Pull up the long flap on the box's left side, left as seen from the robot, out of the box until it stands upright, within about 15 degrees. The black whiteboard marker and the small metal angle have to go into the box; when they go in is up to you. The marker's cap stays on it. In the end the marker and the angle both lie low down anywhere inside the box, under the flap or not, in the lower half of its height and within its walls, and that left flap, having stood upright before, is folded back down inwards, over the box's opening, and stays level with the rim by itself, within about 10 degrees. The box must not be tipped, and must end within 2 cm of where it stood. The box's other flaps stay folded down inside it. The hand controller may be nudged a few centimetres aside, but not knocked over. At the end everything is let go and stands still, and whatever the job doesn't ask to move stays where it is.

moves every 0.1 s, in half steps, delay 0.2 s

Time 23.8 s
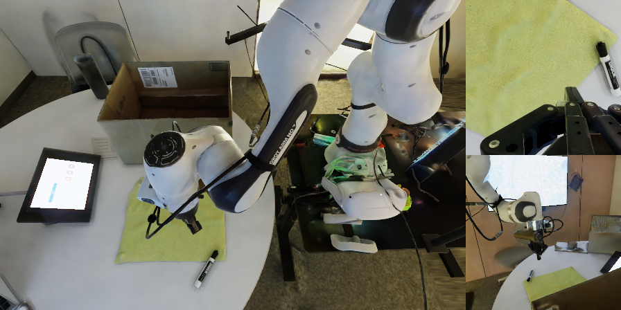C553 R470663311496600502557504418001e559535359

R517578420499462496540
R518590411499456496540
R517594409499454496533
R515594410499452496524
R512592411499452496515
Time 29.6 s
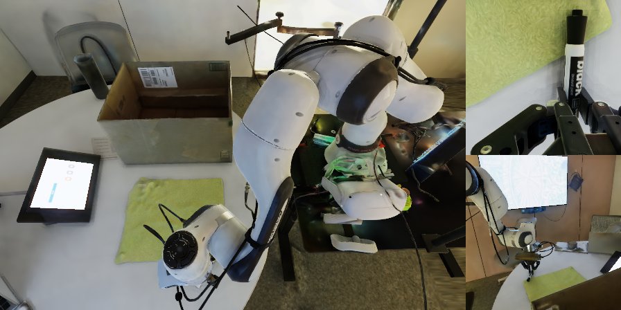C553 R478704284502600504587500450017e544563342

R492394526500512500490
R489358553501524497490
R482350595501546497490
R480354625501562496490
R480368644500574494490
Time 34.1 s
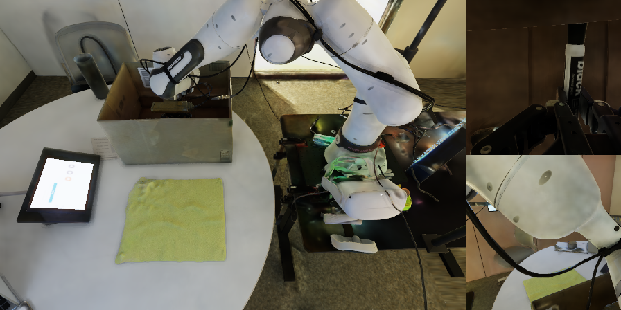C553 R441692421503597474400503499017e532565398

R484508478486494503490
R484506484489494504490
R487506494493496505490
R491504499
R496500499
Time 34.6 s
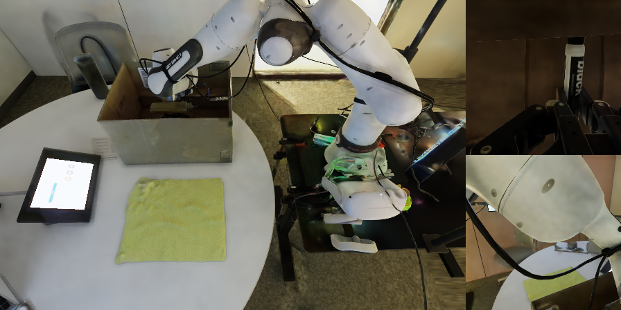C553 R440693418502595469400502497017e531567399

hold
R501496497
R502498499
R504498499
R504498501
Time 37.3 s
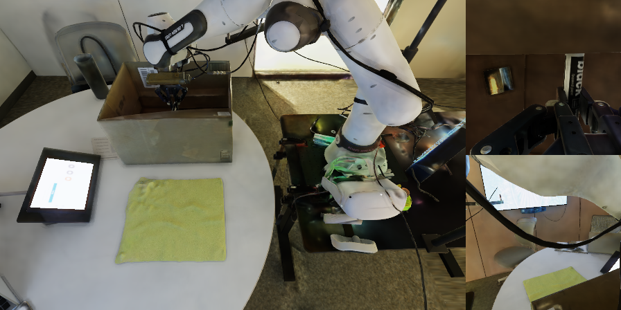C553 R438670437500598481400499495017e536558399

R510368511522504497490
R511368507520504497490
R513370494514504497490
R511370482509504497490
R511376464507504495490
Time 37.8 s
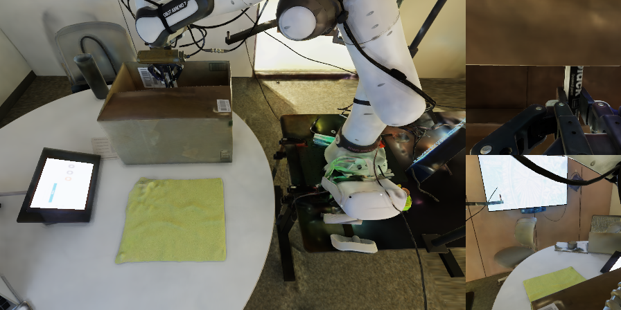C553 R437644442499600497400499495017e542548394

R508378451507504495490
R506390432508504497490
R506400420508504497490
R505418409508504497490
R507432404508504497490
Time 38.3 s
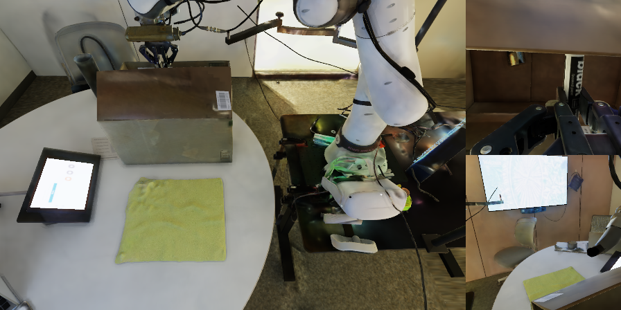C553 R438623434500600498400500495017e548540391

R506450409508504497490
R508466415506504498490
R510478425506504498490
R512486432506504498490
R512492456506504498490
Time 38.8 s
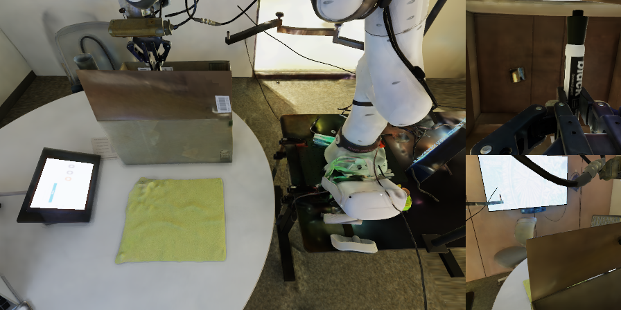C553 R438612416500600498400500495017e552536385

R511494477506504498490
R510496492506504498490
R509496501506504498490
R509496501506504498490
R509496501506504498490
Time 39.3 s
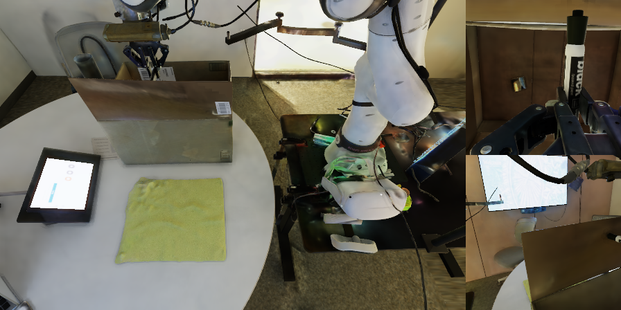C553 R438611409500600498400500495017e554534383

R506496500
R504498499
hold
hold
hold
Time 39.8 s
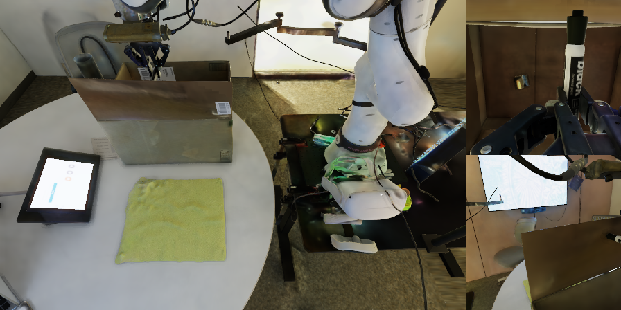C553 R439610409501600500400501496017e555534383

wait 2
R494512525
R489522548
R480546594
R469566629
R458594646
R449614647499496504490
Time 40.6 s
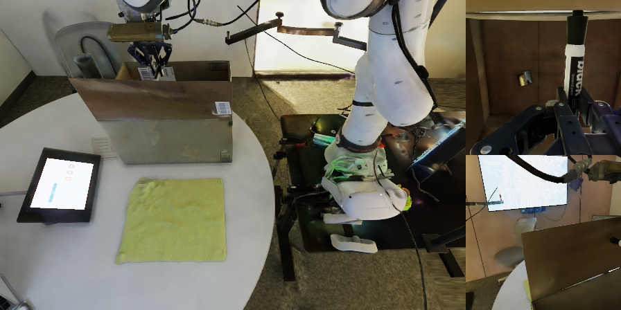C553 R441613415503600501400503498017e554535385

R446640620498494507490
R447656597498494507490
R451668566498492505490
R456674543498492505490
R460678525498492507490
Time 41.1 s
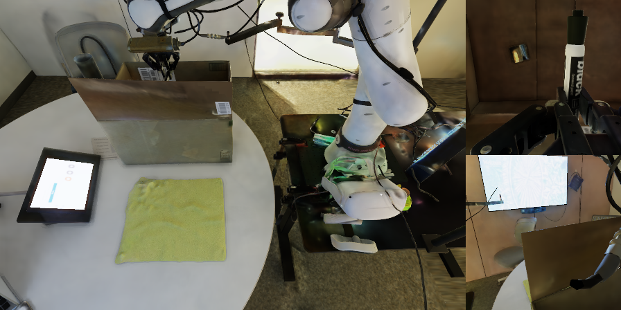C553 R439635438504600501400504500017e544544392

R465680516498494507490
R473682514498494507490
R477682514498494507490
R480672515496494508490
R481662517496496508490
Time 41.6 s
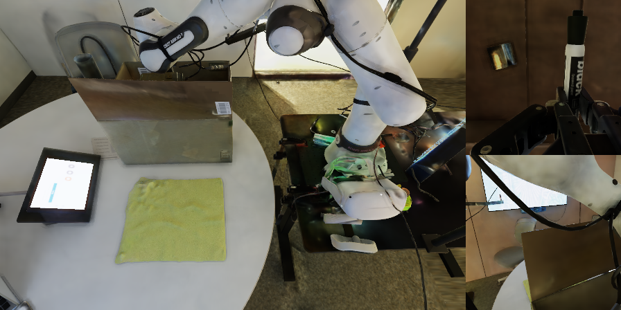C553 R436667441504600502400504499017e535558394

R479632518496496508490
R474604517498496507490
R472580516498494507490
R471566514496494508490
R473546514496496508490
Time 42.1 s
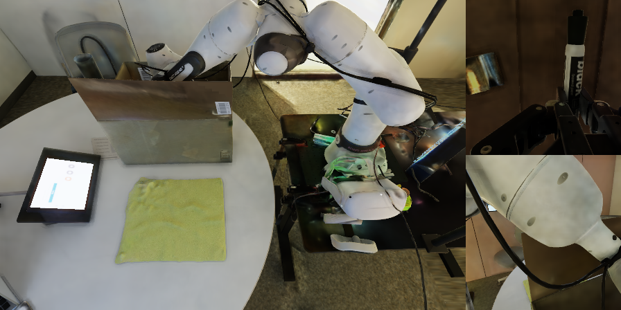C553 R437693442504600502400504499017e529571396

R473532514496496508490
R476520515496496508490
R475512513496496508490
R479512512496496508490
R481512511496494508490
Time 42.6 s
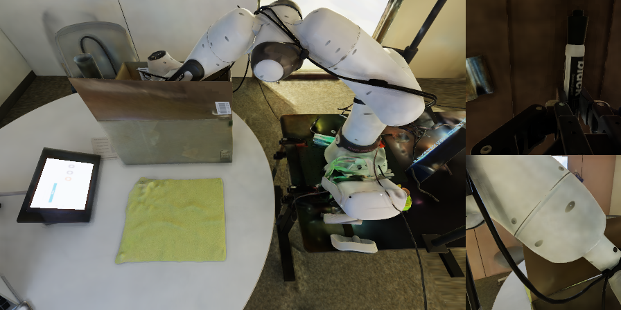C553 R437699442504600502400504499017e528575397

R484514510498496505490
R490512508
R493508505
R496502499
hold
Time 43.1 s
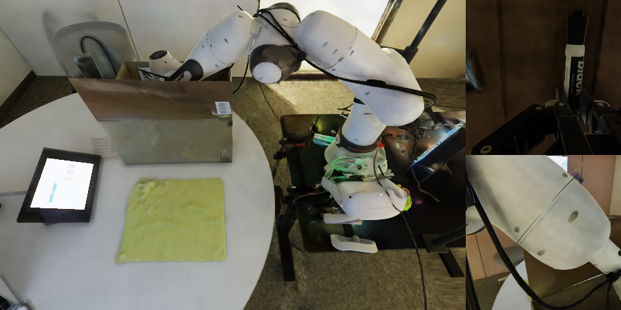C553 R434700443501600500400501497017e528578398

R499496498
R502496499
R504498499
R504498499
R506498498
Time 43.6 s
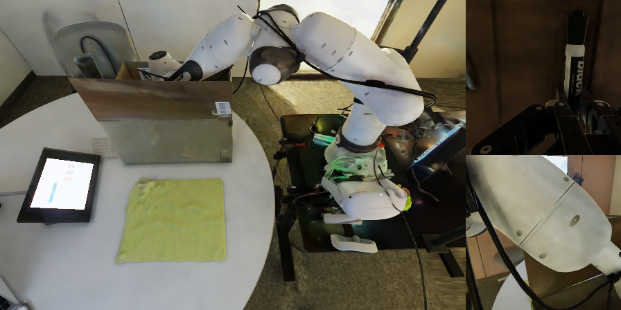C553 R433700443500600500400500497017e527579398

R506498498
R506498498
R506498498
R506498498500500500540
R506496498500500500540
R504496499500500500540
R504494499500500500540
R504466499500500500540
R504438499500500500540
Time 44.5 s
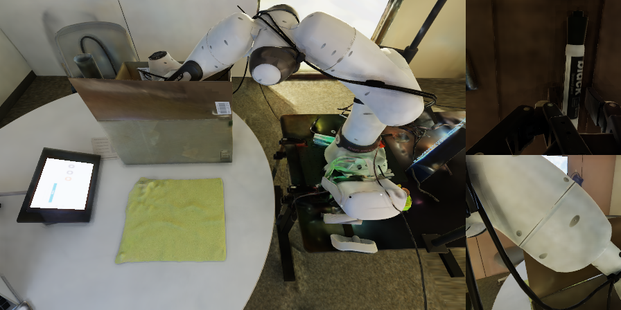C553 R433701443501600500400501497039e527578398

R505390496500500500534
R511352494501500497525
R518324492501500496516
R524310490500500494507
R529306492502500493500
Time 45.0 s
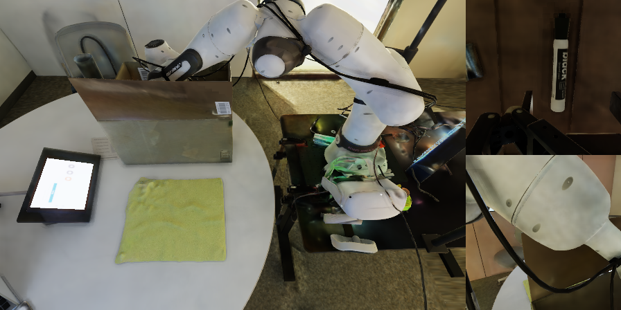C553 R431687443498600500400498497083e530571397

R532310493502500493500
R530314496504500492500
R528318496504502492500
R526320495506504494500
R521320493506504494500
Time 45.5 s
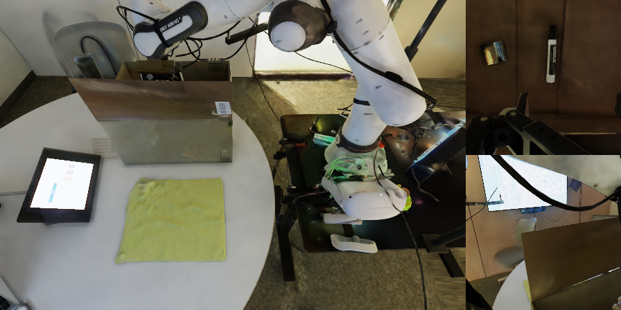C553 R432651441498600498400498495086e538553394

R516322480506504494500
R514324468507504495500
R513334447509506495500
R516342429509506495500
R516362401509506495500
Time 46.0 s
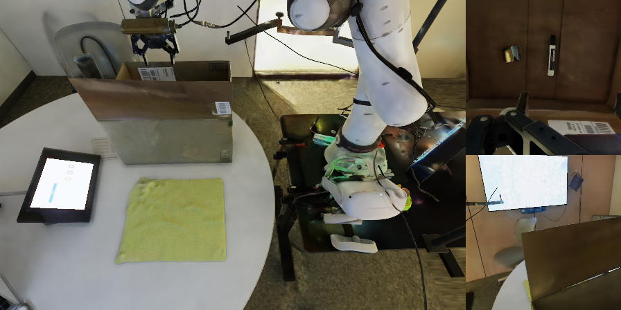C553 R435617436498600496400498494086e546542392

R517380384511506494500
R517402367511508494500
R518418358511508494500
R518442350509508495500
R516460346509508495500
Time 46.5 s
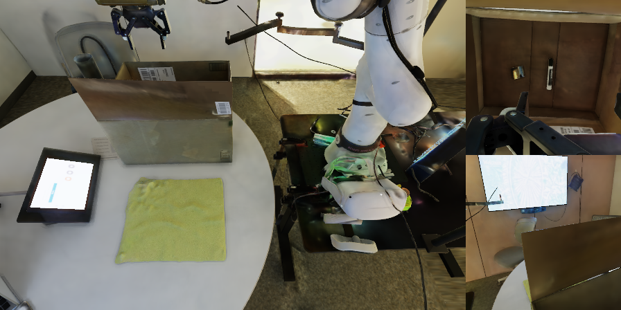C553 R437593413499600497400499493086e553535385

R516482344509508497500
R515500342509508497500
R515534361508508497500
R514560381508508497500
R506596445508508499500
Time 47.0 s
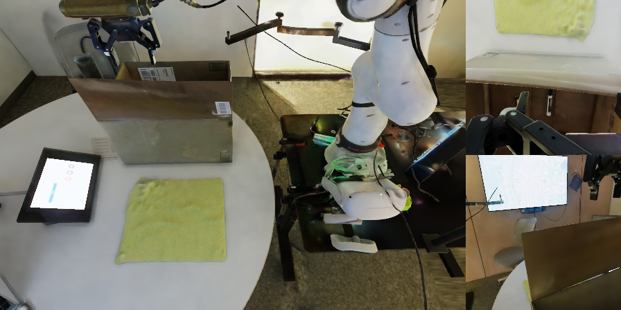C553 R439587379501600497400500493086e557532377

R501620497509508501500
R499604559508508504500
R500580597508508504500
R498540623506506504500
R498512634506502504500
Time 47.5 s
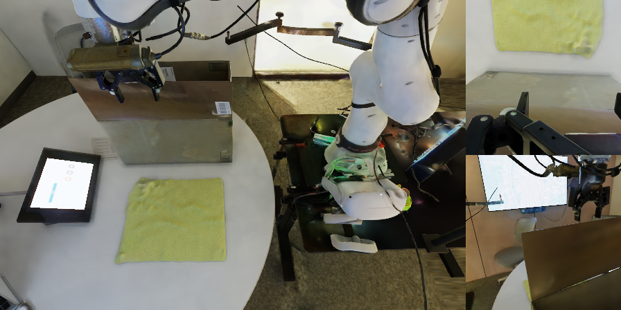C553 R440605369502600498400502495086e558532373

R496502641
R494504642
R491526639
R490546637
R486568625
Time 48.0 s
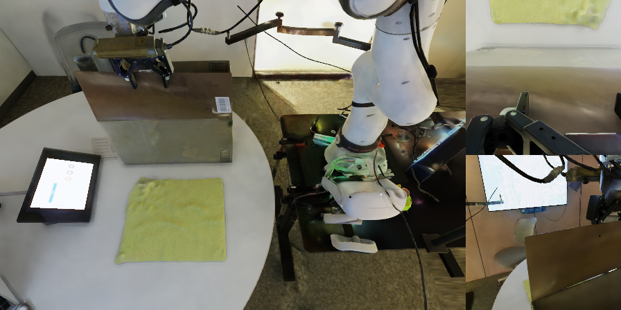C553 R441610390502600499400502497086e558532378

R483586616
R481596598
R482600582
R481596562
R482590545
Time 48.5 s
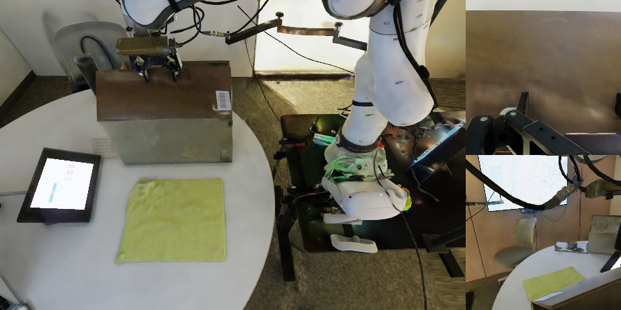C553 R441622414502600500400502496086e554534383

R482582534
R483574529
R484550522
R485528518
R484512514
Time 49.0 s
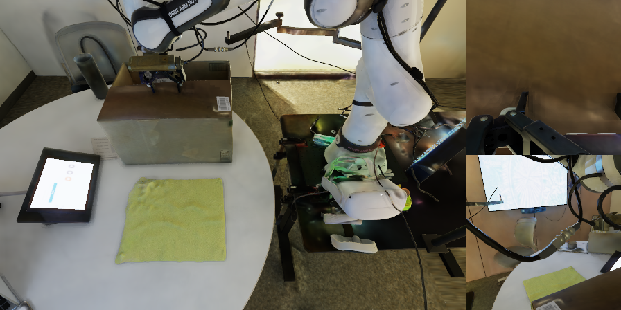C553 R441638420502600500400502496086e549538385

R483502512
R485500512
R486502509
R487502506
R491502503
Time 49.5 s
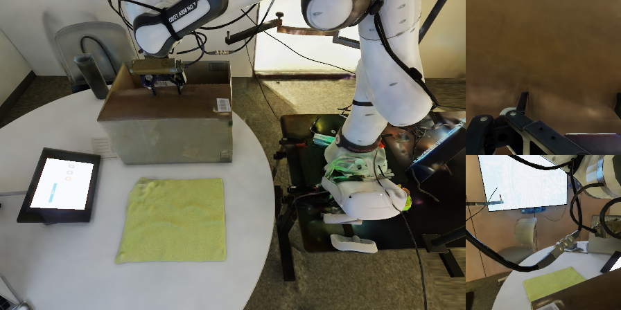C553 R440640421501600501400501496086e548539385

R492502501
R494500500
hold
hold
hold
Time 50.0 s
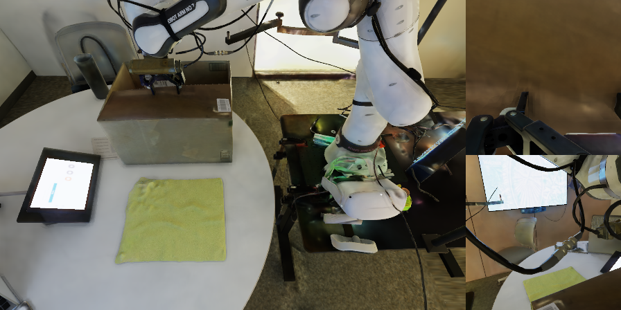C553 R439640422500600501400500496086e548540385

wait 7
R504474499
R504450499
R504408499
R506374500
R509372501
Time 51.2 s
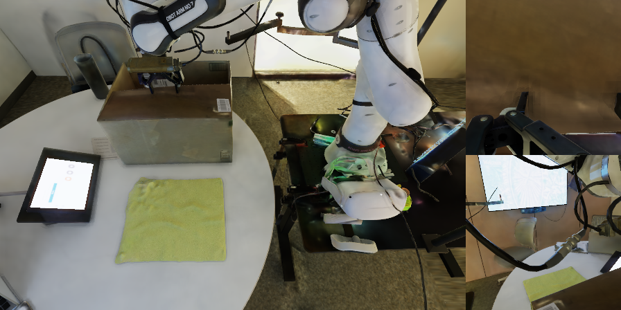C553 R438638422500600501400500496086e548540385

R510388505
R511430509
R512468511505504496500
R511494513507504495500
R511502513507504495500
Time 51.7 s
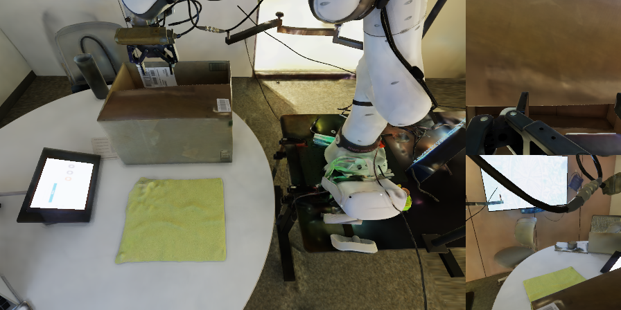C553 R437619420499600498400499495086e552536386

R511502513507504495500
R511502513507504495500
R508502512507504495500
R505502507505504496500
hold
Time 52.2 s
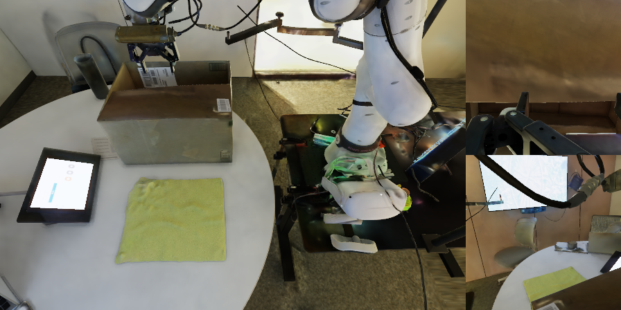C553 R438618421500600499400500495086e552536386

hold
hold
hold
hold
hold
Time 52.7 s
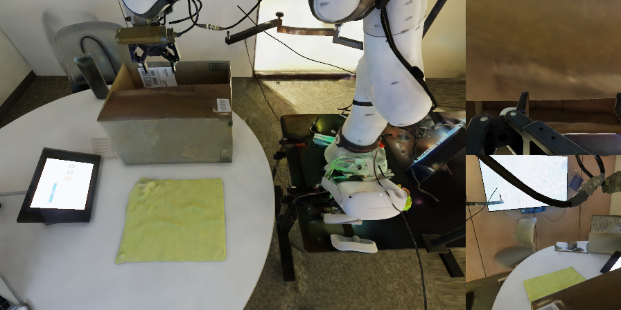C553 R439618422501600500400501497086e552536386

hold
hold
hold
hold
hold
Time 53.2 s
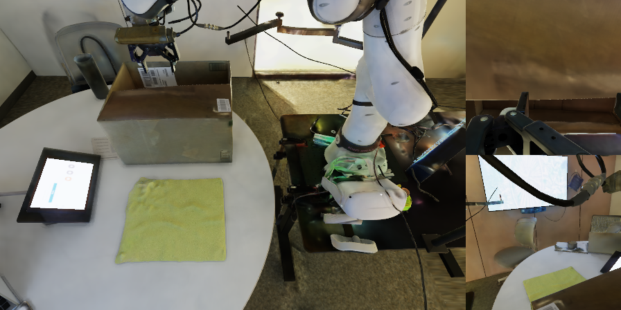C553 R439618422501600501400501497086e551537386

hold
hold
hold
hold
hold
